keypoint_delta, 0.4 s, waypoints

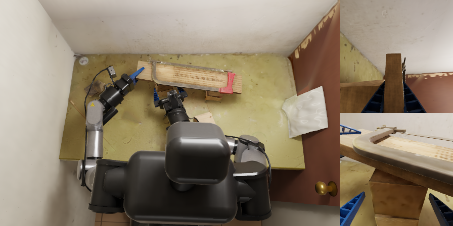R -24 1149 486, -33 20 92, 94 0 34, 100. L -131 1082 541, 67 4 74, 7 -100 -1, 21. Camera 1275, 0 96 30, 100 0 0

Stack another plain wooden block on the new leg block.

R511500485489503490494502502 L500506500498519500501477500
